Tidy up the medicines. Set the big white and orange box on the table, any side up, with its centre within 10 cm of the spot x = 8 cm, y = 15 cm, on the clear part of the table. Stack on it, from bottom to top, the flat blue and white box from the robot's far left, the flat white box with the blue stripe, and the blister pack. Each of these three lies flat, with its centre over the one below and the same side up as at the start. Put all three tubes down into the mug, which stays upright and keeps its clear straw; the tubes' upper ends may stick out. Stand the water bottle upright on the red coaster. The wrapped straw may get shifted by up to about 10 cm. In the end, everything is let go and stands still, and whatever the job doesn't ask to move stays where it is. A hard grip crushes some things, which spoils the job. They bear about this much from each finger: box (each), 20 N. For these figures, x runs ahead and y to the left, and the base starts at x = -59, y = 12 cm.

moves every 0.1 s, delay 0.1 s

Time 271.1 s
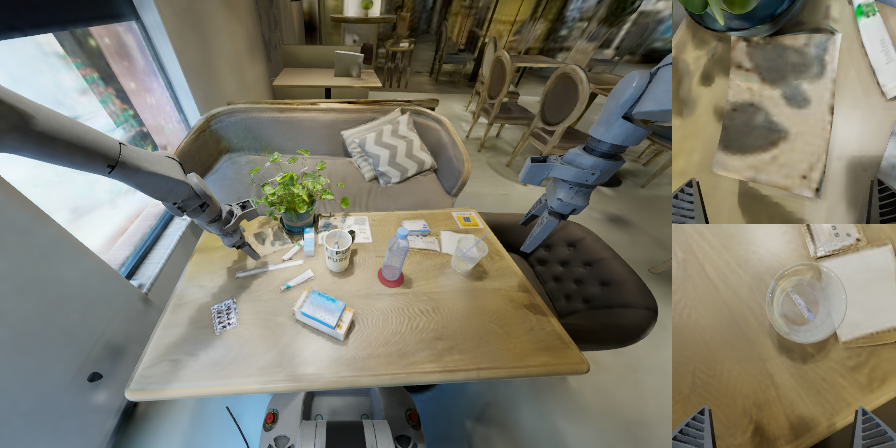C545 R627616352499600501549499587094e629511270 L426655380508593536558526423111e409505301 E500545

L514494487505492483500
L517497488505493483500
L519498491507494483500
L519502488507494484500e474526472
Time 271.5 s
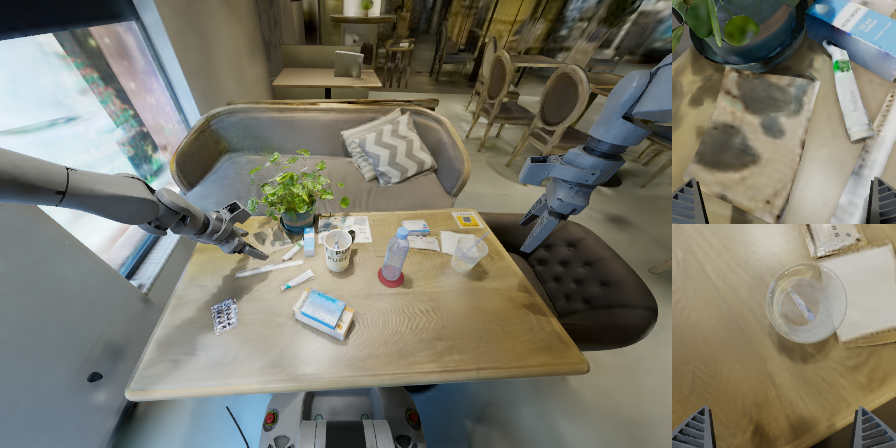C545 R627616352499600501549499587094e629511270 L432653376523587543569517430111e396508291 E500545

L518506484506494484500e478528474
L517508483507494484500
L516508485507495487500
L511507487504496491500
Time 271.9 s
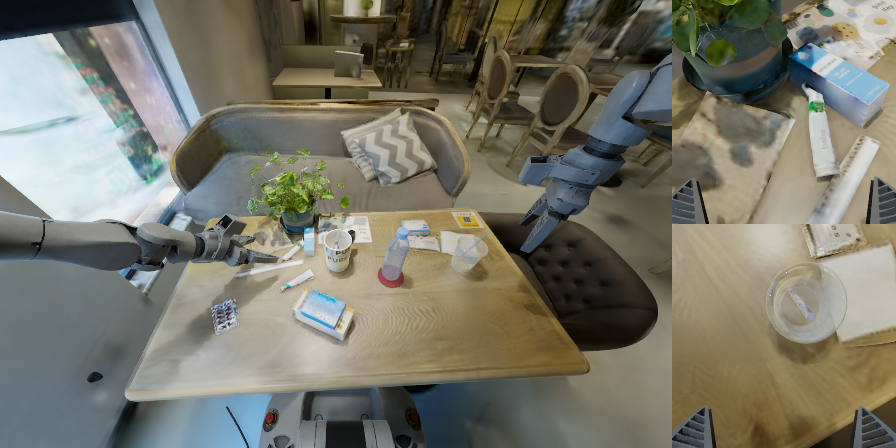C545 R627616352499600501549499587094e629511270 L441654372540572556577507437111e387520281 E500545

L510505490503497493500
L509503493504498493500
L507504493504498494500
L504505493503498496500
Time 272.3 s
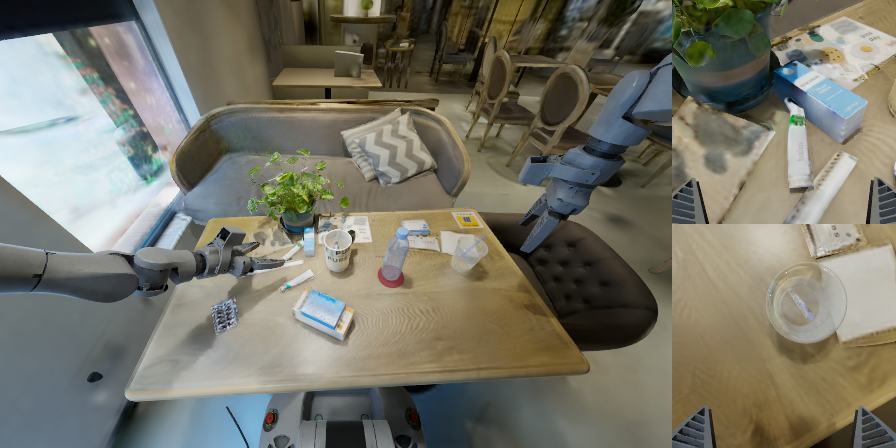C545 R627616352499600501549499587094e629511270 L446655369545564562580502440111e387526280 E500545

L502504495
L502502497501499498500e504503506
L503501499502499497500e504505507
L504499501503499497500
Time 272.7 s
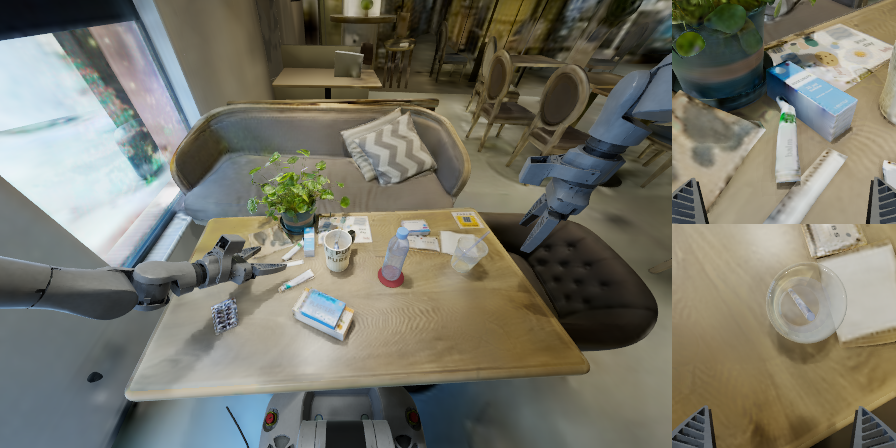C545 R627616352499600501549499587094e629511270 L447656366547561564580501441111e387529280 E500545

L503501498502498497500
L502503496
L500502498
hold
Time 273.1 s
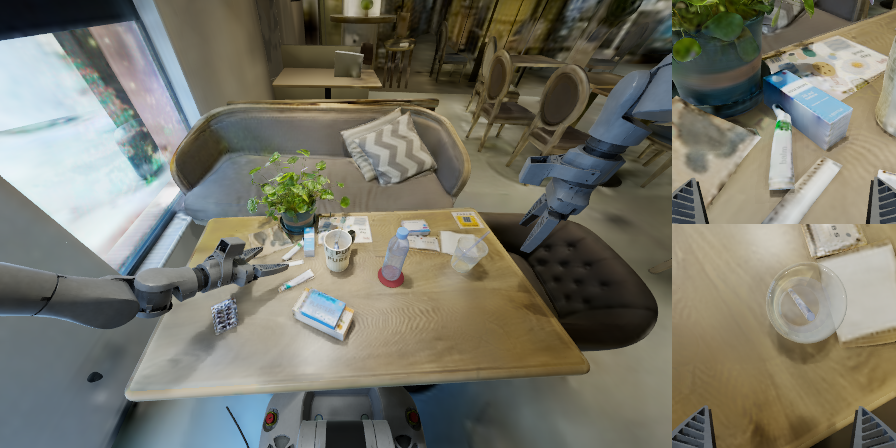C545 R627616352499600501549499587094e629511270 L449656366548557566581499442111e388532281 E500545

hold
hold
L500500501501500500460
L500500500501500499460
L499501499500500500460
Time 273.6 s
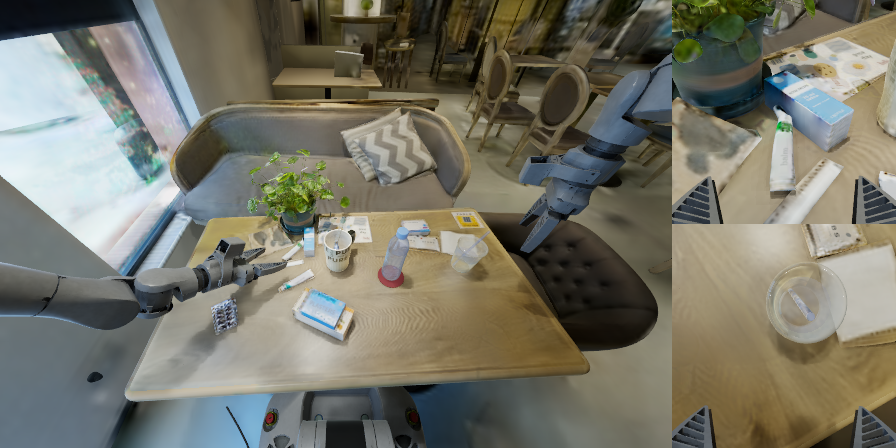C545 R627616352499600501549499587094e629511270 L449656366548557567581500442080e388532281 E500545

L500500499500500500470
L500499500500500500479
hold
hold
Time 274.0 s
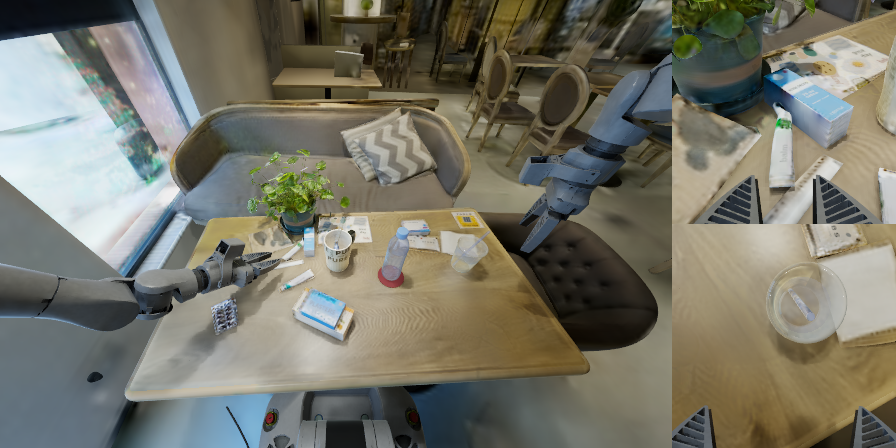C545 R627616352499600501549499587094e629511270 L449656366548557567581499442036e388533281 E500545

hold
L501498501
L509501512
L516503524
L519509526
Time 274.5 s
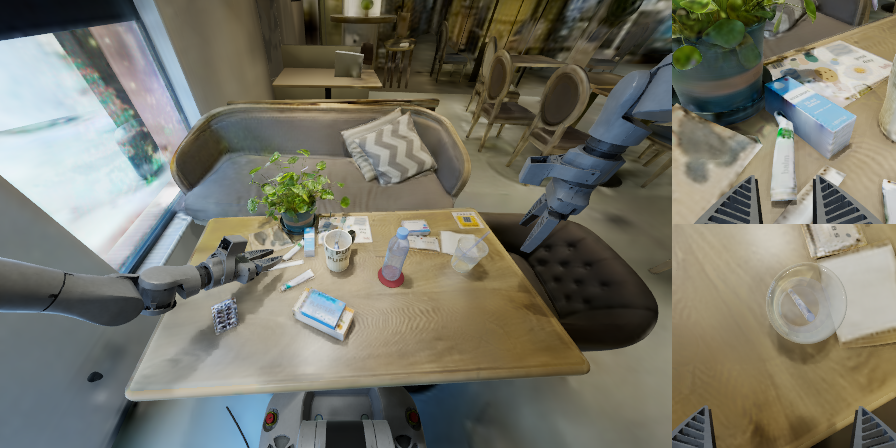C545 R627616352499600501549499587094e629511270 L450655368548556567581500442036e389532283 E500545

L518514520
L515514515500501500500
L510517509
L506519504
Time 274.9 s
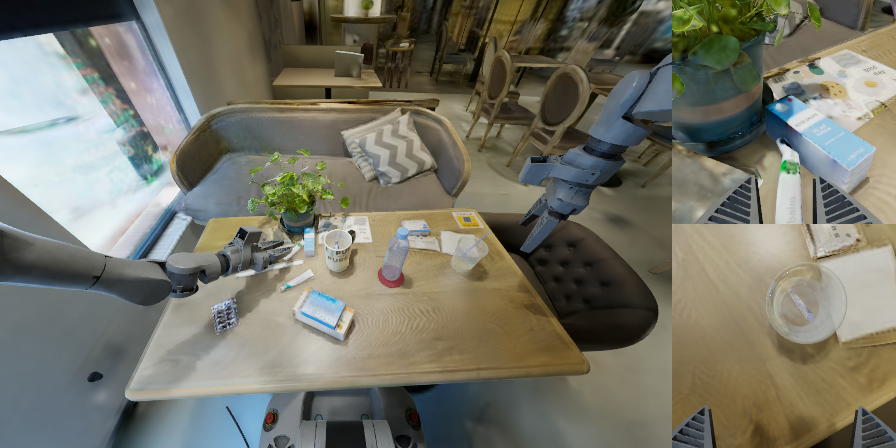C545 R627616352499600501549499587094e629511270 L457658380549555568581501441036e396536292 E500545

L505518501
L505515501
L503510499
L501509498
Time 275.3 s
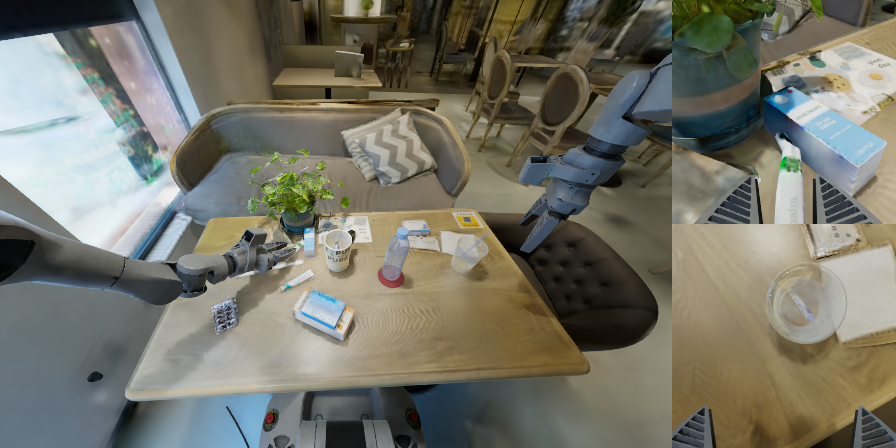C545 R627616352499600501549499587094e629511270 L459662382549555568581501441036e400540294 E500545

L500509498
L501510498
L501510497
L500510497e499508497
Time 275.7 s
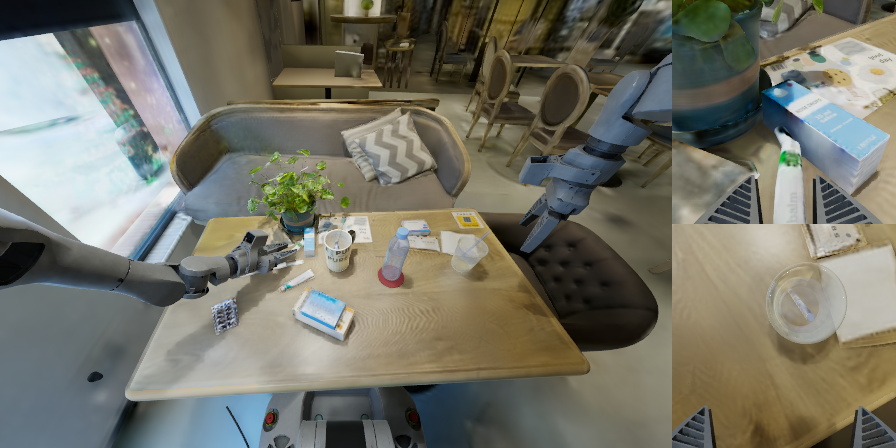C545 R627616352499600501549499587094e629511270 L459665382549555567581501441036e401542295 E500545

L500509497e499508497
L498512494
L499508495
L501504496
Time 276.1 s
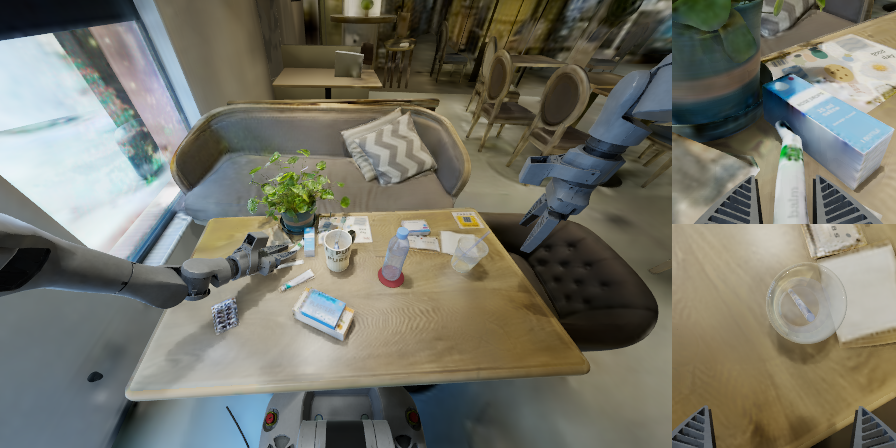C545 R627616352499600501549499587094e629511270 L459666382549555568581500441036e401544294 E500545

L500504497
L500504497
L500504497
L500502498
hold
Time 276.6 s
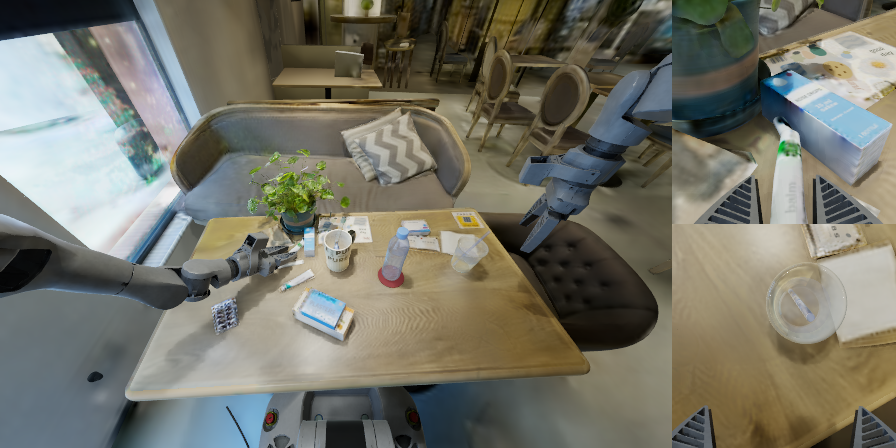C545 R627616352499600501549499587094e629511270 L459667382549555567581500441036e401545294 E500545

hold
L500501499500500500495
L500501500500500500495
L500500500500500500494
L500499500500500500494
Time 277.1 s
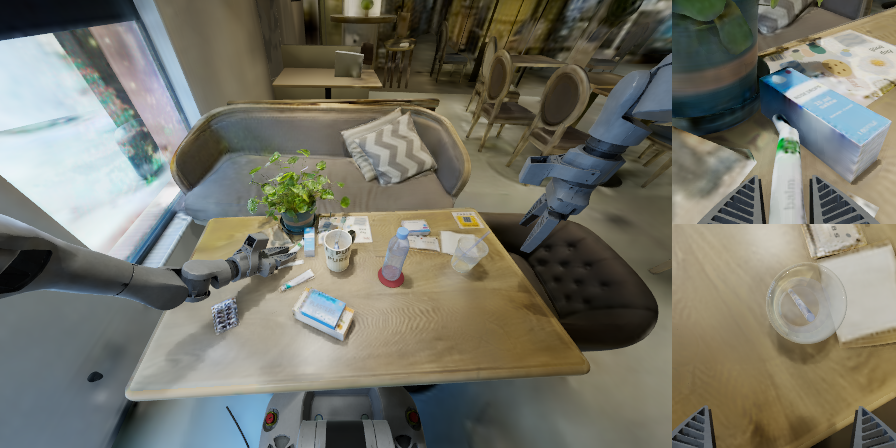C545 R627616352499600501549499587094e629511270 L459668381549556567581500441031e402545294 E500545

L500499500500500500494
L500500500500500500494
L500500500500500500494
L500499500500500500494
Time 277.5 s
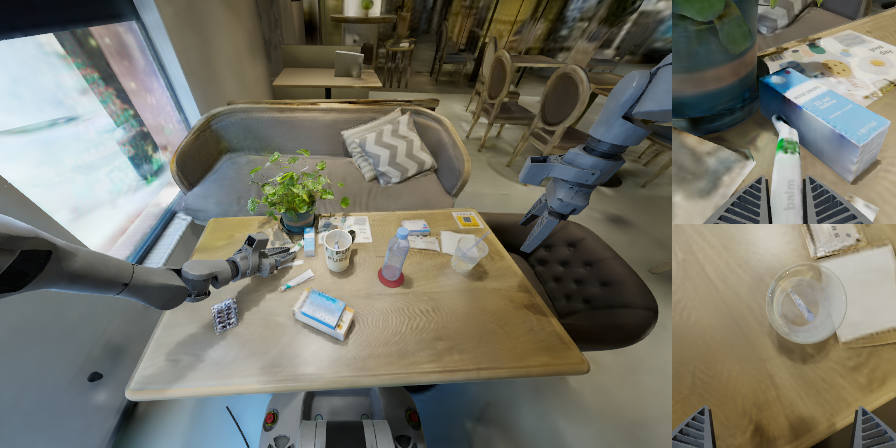C545 R627616352499600501549499587094e629511270 L460668381549556567581500441023e402545294 E500545

L500499500500500500494
L500500500500500500494
L500500501500500500507
hold
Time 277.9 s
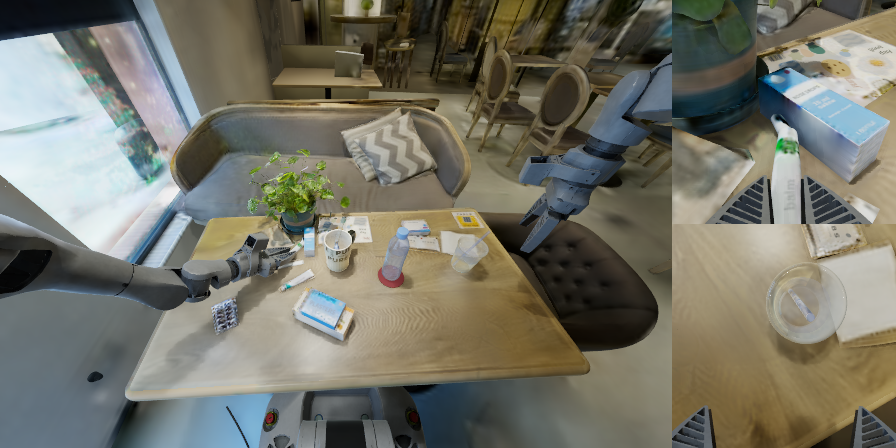C545 R627616352499600501549499587094e629511270 L460668381549556567581500441020e401545294 E500545

hold
hold
L494487497
L489475493
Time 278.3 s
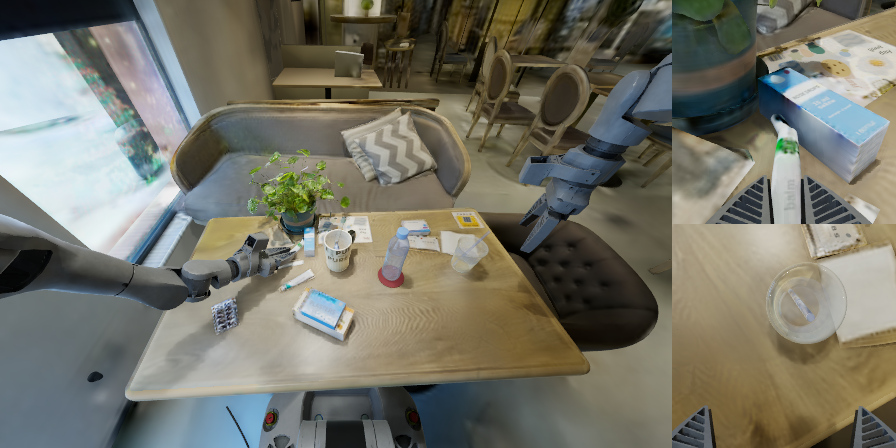C545 R627616352499600501549499587094e629511270 L459667381549556567581499441020e401544294 E500545

L489462494500502501500
L491456496499504502500
L496460500497510504500
L500466504496514506500e489464490
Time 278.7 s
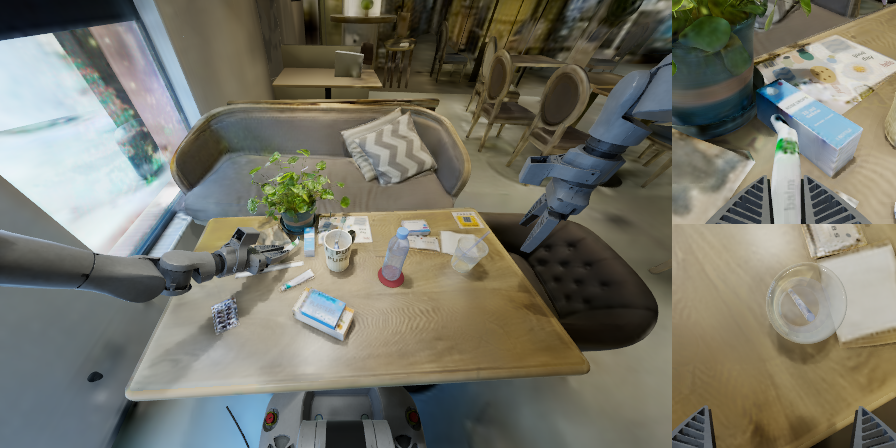C545 R627616352499600501549499587094e629511270 L456657375551560561577499437020e393532289 E500545

L501470506496516507500e496468496
L502473503495516507500
L502474505496516509500
L504475504496516509500
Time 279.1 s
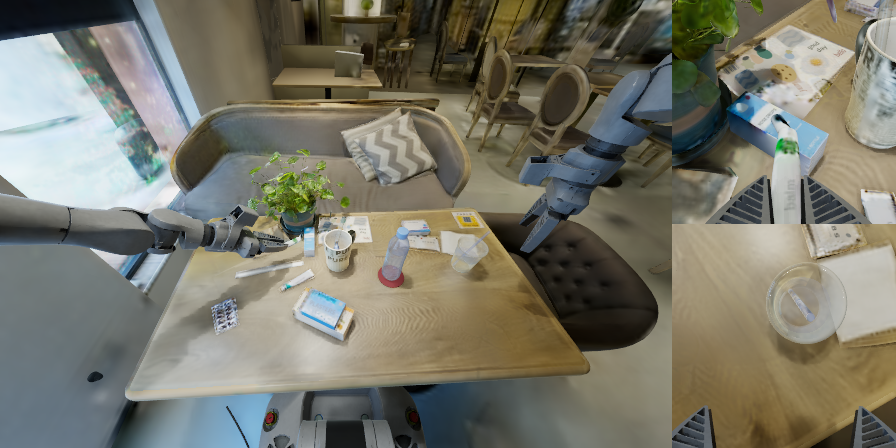C545 R627616352499600501549499587094e629511270 L457647374557570543561498421020e392520288 E500545

L505476504496516509500
L506477504497516510500
L508476504498517510500
L508477504498517510500
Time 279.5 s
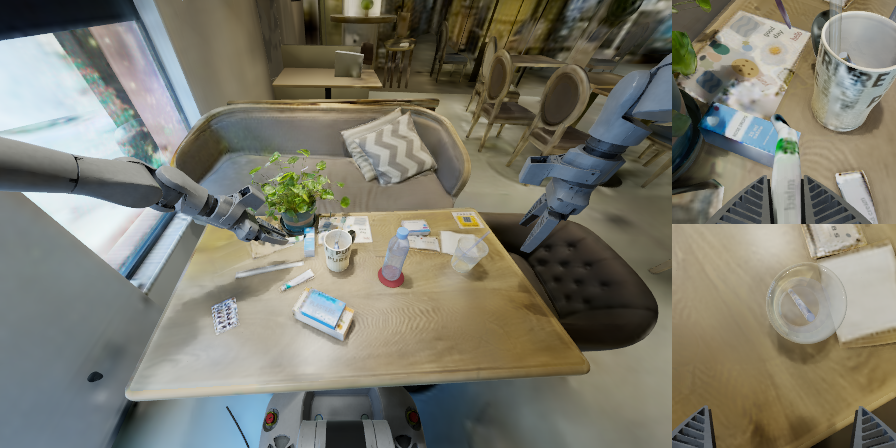C545 R627616352499600501549499587094e629511270 L460640373556580524542498409020e398510294 E500545

L508478504499517510500e520482513
L509478503500517510500e521484512
L509481501499516511500
L510481503500516511500
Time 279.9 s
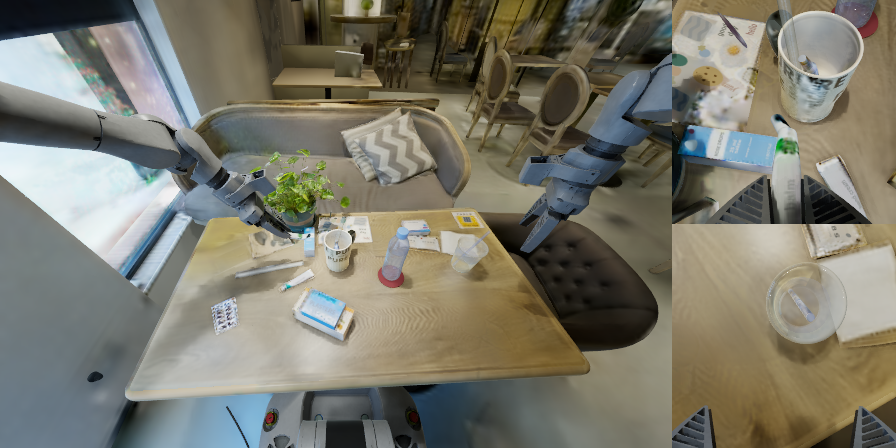C545 R627616352499600501549499587095e629511270 L464632372548587508519499402020e407503300 E500545

L512480504501517510500
L512481502501517511500
L514482502502517511500
L515482502502517510500e526488507
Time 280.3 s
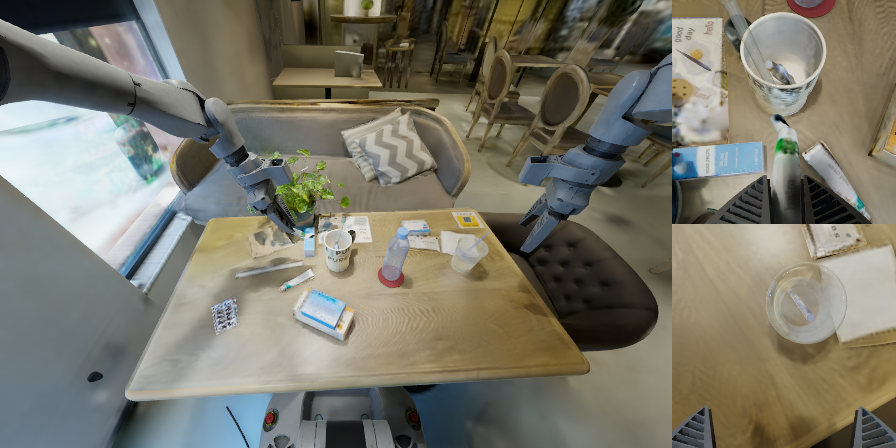C545 R627616352499600501549499587095e629511270 L467627371537593498499499400020e417497304 E500545

L516484503503517510500e525490506
L515487501503516510500
L516488500504517510500
L518488502505517510500
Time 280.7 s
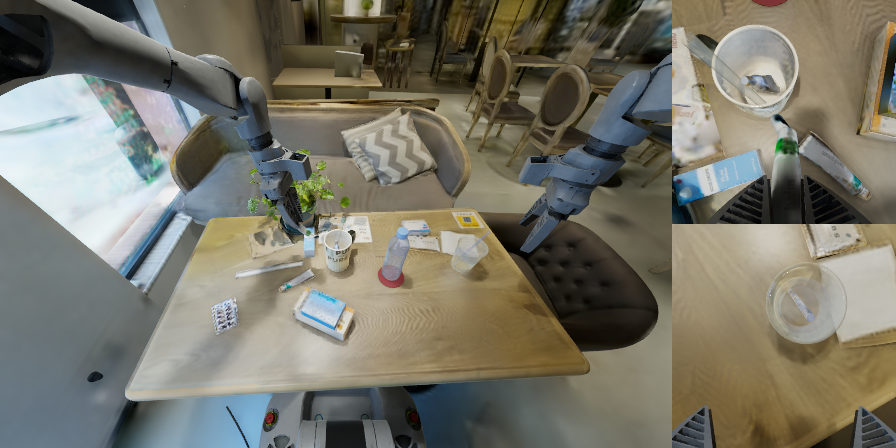C545 R627616352499600501549499587095e629511270 L474621371520598493473499404020e430492307 E500545

L520489501505517510500
L521491500505518509500
L521492499505518509500
L521494499506518509500
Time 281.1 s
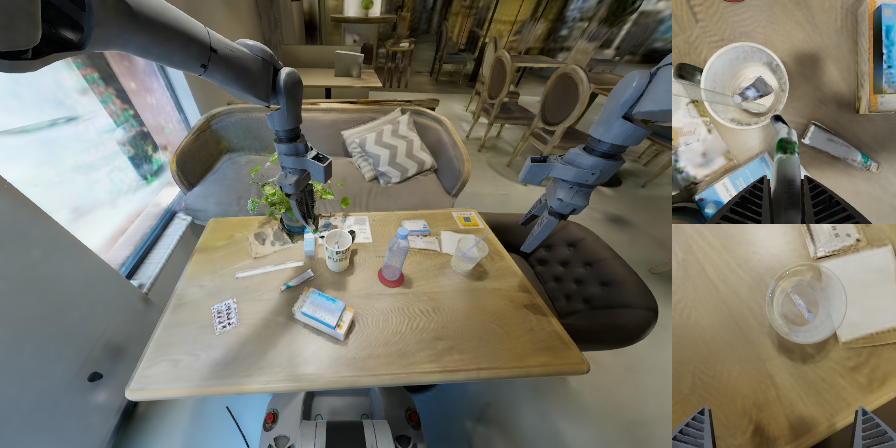C545 R627616352499600501549499587095e629511270 L481618371505600497451500413020e441488308 E500545

L522495499507518508500
L522495500507517508500
L522494500508517508500
L523495500508518507500
